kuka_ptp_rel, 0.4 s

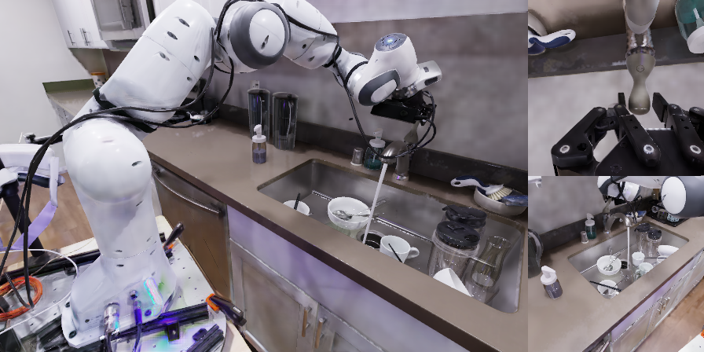R joints 1 44 -11 -73 29 162 -25, 902 -115 233, 72 -2 -70, 3 100 0, 41. Camera -22 -492 468, 53 71 -46, 80 -60 -1

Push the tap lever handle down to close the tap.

PTP_REL {A1 0.00, A2 -0.46, A3 0.17, A4 -0.90, A5 0.22, A6 0.48, A7 -0.29}
GRIP(0.3)
